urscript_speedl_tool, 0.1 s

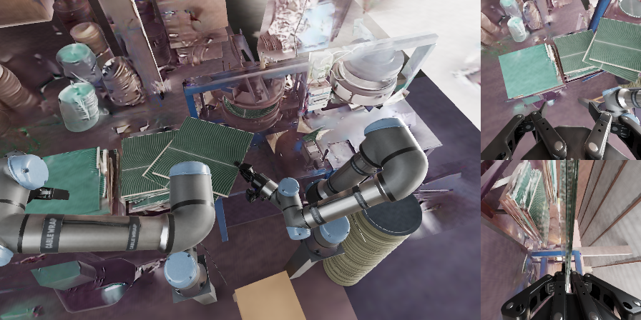R -20 1027 624, -74 0 68, 0 -100 0, 8. L -578 746 340, 2 95 31, 100 0 -4, 88. Camera 1261, 0 85 53, 100 0 0

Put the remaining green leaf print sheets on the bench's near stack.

speedl(in_tool([-0.007, -0.004, 0.012, 0.00, 0.20, 0.00]), a=5) # right
rq_move(255) # right
speedl(in_tool([0.000, 0.000, 0.000, 0.00, 0.00, 0.00]), a=5) # left
rq_move(0) # left
